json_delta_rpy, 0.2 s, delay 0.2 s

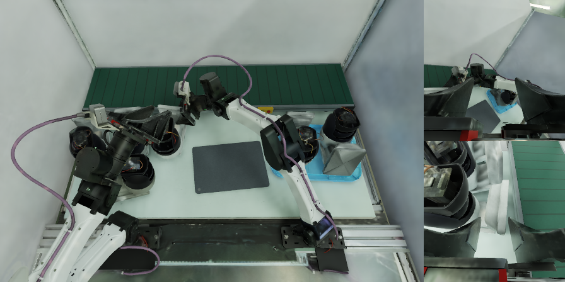R 430 157 123, 4 93 -36, 100 -1 7, 58. L 238 166 400, 81 -47 35, -58 -63 52, 87. Camera -175 8 951, 51 2 -86, 1 -100 -2

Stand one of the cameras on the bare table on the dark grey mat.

{"right": {"position": {"x": 0.0, "y": -1.0, "z": 0.3}, "grip": 0.66}}
